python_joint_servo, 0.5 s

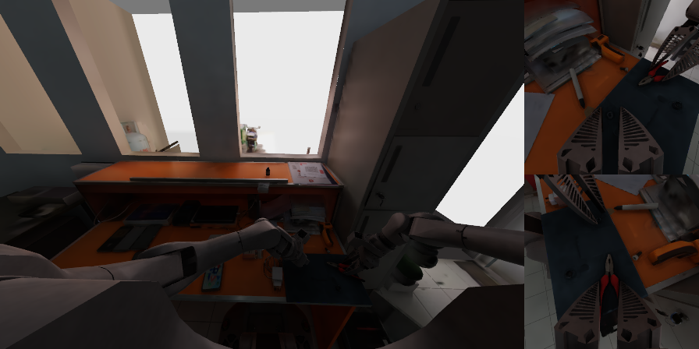R joints -46 -76 -71 -87 25 -15 46, 192 -370 25, 13 32 -94, 93 -36 0, 42. L joints 50 14 69 -86 -53 51 20, 232 -177 34, 37 -44 -82, -77 -64 0, 38. Base. Camera -233 24 735, 89 1 -46, 1 -100 0
right.servo_j([-0.810, -1.322, -1.247, -1.515, 0.431, -0.255, 0.807])
right.gripper.move(0.042)
left.servo_j([0.873, 0.240, 1.198, -1.507, -0.921, 0.897, 0.350])
left.gripper.move(0.038)
base.move(0.000, 0.000, 0.000)

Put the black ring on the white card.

right.gripper.move(0.000)
left.servo_j([0.873, 0.237, 1.213, -1.474, -0.903, 0.867, 0.329])
left.gripper.move(0.037)
